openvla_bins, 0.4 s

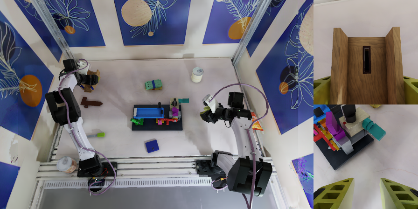R 246 38 904, -53 -6 85, 66 -65 37, 31. L -426 -166 1108, 15 -15 98, 98 14 -13, 74. Camera 949, -2 -51 -86

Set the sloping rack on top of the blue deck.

128 128 128 128 128 128 86 154 135 103 128 143 148 92
